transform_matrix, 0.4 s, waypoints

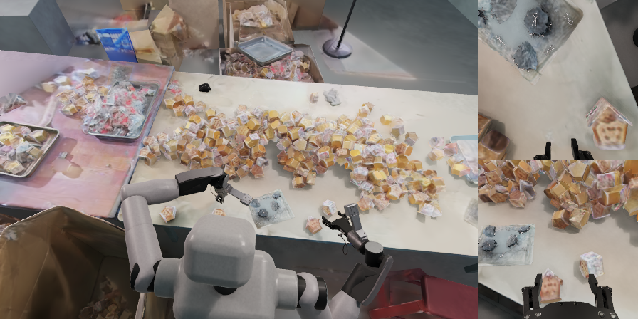R 361 -424 178, 74 32 -58, 39 -92 -1, 70. L 450 74 79, 15 -6 -99, -91 38 -16, 31. Camera -116 -28 1276, 56 3 -83, 9 -100 2
right matrix: 0.543 0.388 0.745 0.361 0.216 -0.921 0.322 -0.424 0.812 -0.014 -0.584 0.178; gripper: 0.070
left matrix: -0.386 -0.910 0.152 0.450 -0.922 0.382 -0.058 0.074 -0.006 -0.162 -0.987 0.079; gripper: 0.031

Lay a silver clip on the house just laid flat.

left matrix: -0.756 -0.651 0.075 0.433 -0.654 0.756 -0.025 -0.006 -0.040 -0.068 -0.997 0.069; gripper: 0.032
